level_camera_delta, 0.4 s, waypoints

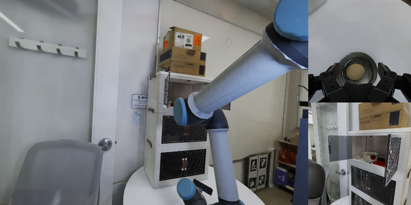R 300 564 628, 52 72 46, 66 -1 -75, 73. Camera 628, 0 3 100, 100 -6 0

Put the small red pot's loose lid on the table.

R470358570509478512501
